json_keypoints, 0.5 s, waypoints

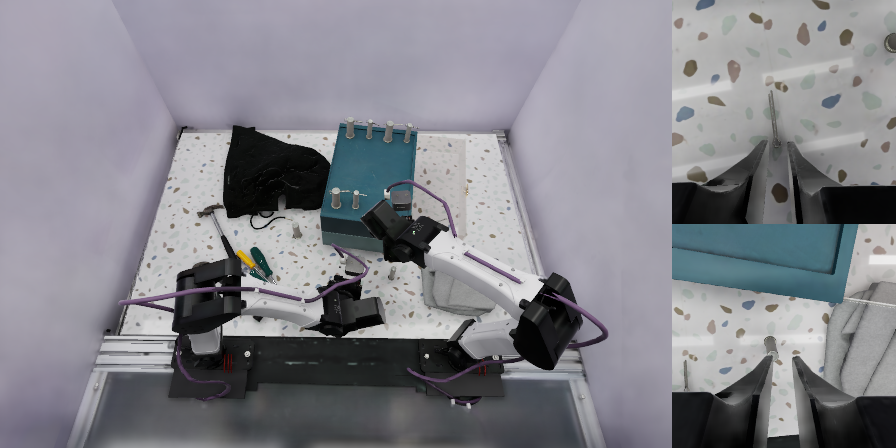R 233 -152 137, 59 -9 -81, 2 -99 13, 17. L 142 -26 33, 72 -14 -69, -18 -98 1, 13. Camera -184 -15 979, 50 2 -87, 2 -100 -1
{"right": {"points": [162.5, -140.3, 233.9, 232.5, -133.2, 134.9, 233.1, -169.9, 139.6]}, "left": {"points": [55.8, -9.2, 115.5, 138.7, -41.9, 33.4, 144.7, -9.2, 33.1]}}

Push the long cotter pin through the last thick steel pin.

{"right": {"points": [162.5, -140.3, 234.2, 232.5, -132.8, 135.2, 233.1, -170.3, 140.0]}, "left": {"points": [56.9, -26.0, 105.2, 151.0, -42.1, 30.6, 150.9, -9.1, 30.6]}}
